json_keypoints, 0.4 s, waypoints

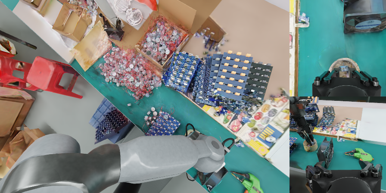R 290 -322 212, 77 23 -59, 28 -96 -2, 89. L 509 -79 44, -1 -20 -98, -100 5 0, 24. Camera 559 113 719, -7 22 -97, 63 -75 -21
{"right": {"points": [197.3, -350.2, 282.7, 274.6, -269.7, 212.4, 305.1, -374.8, 210.7]}, "left": {"points": [510.4, -55.2, 161.6, 486.9, -78.0, 44.1, 530.5, -80.4, 44.0]}}

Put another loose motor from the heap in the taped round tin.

{"left": {"points": [509.5, -56.8, 154.9, 478.6, -79.4, 37.5, 537.2, -82.5, 37.3]}}
